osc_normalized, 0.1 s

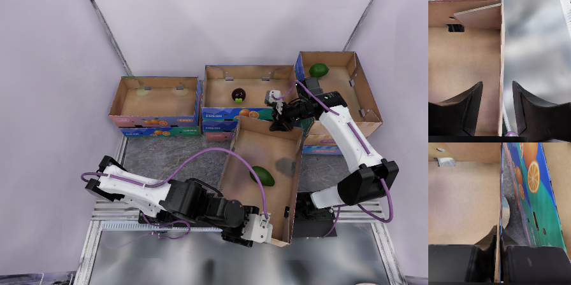R 277 -150 249, 19 70 -68, 95 -30 -4, 4. L -94 -23 277, -19 -74 -65, -96 29 -5, 45. Camera -180 47 955, 49 3 -87, -1 -100 -5

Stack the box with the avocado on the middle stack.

[-0.001, 0.000, 0.002, 0.000, 0.000, 0.000, 0.98, -0.002, 0.015, 0.080, 0.003, -0.002, 0.004, -0.08]
